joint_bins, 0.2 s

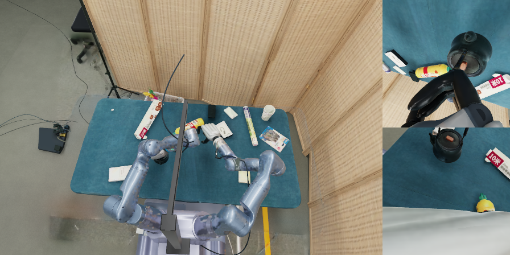R joints 65 -60 13 -107 -33 44 -17, 469 -61 246, -14 63 -77, 87 44 20, 43, tips -23 96 112, -40 132 131, -35 80 77, -48 80 63, -63 76 56. L joints -112 -91 -23 -48 -102 107 20, 384 140 206, 54 -22 -81, -6 95 -31, 0, tips 7 103 89, 32 113 127, 34 76 83, 44 79 65, 61 78 58. Camera -150 -47 1398, 51 3 -86, 10 -100 2

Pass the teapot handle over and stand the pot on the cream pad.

141 127 128 135 136 114 127 103 128 128 128 128 128 128 128 128 128 128 128 128 128 128 128 118 123 128 125 139 123 142 0 128 128 128 128 128 128 128 128 128 128 128 128 128 128 128
